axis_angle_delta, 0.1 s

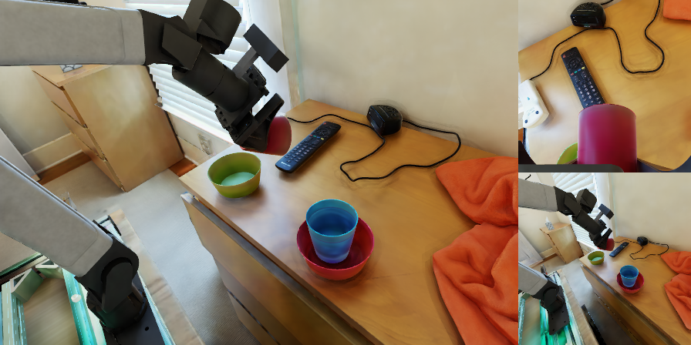R 319 95 148, 63 5 -77, -19 -96 -22, 60. Camera 100 -357 453, 34 71 -61, 83 -54 -17

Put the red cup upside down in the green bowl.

position: -2.8 2.2 -0.4; rotation: 0.35 0.88 -0.33 25.1; gripper: 1.9
